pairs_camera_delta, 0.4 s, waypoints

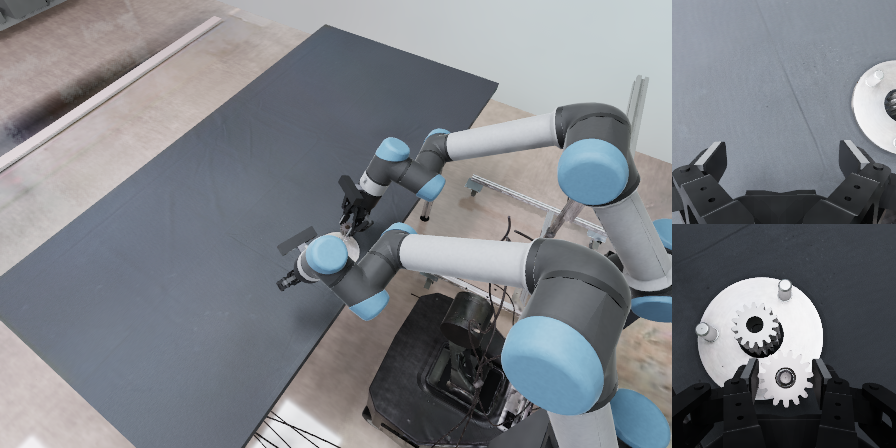R 35 6 1253, -40 68 61, -41 -73 55, 40. L -91 129 1089, -27 25 93, 80 -47 36, 85. Camera 1081, 0 -60 -80

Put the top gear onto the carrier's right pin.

R: position x=+0 y=+8 z=+11 rotation rx=+0.1 ry=-0.1 rz=+0.2 grip=-40 | L: position x=+0 y=+0 z=-1 rotation rx=-0.2 ry=+0.2 rz=+0.1 grip=-1
